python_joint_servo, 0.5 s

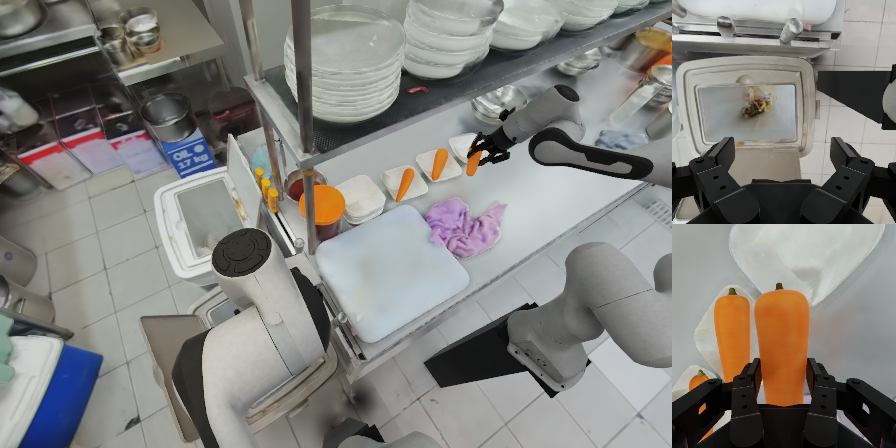R joints 74 -73 -97 -123 -71 125 22, 535 -542 125, 30 20 -93, -77 -52 -36, 40. L joints 1 -40 0 -153 0 113 45, 332 309 296, -1 0 -100, -100 -2 1, 85. Camera 149 305 946, 43 -28 -86, -52 -85 2
right.servo_j([1.284, -1.269, -1.692, -2.149, -1.235, 2.178, 0.381])
right.gripper.move(0.040)
left.servo_j([0.016, -0.691, 0.000, -2.676, -0.003, 1.974, 0.777])
left.gripper.move(0.085)

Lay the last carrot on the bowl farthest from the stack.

right.servo_j([1.500, -1.430, -1.704, -1.650, -1.073, 2.029, 0.031])
right.gripper.move(0.000)
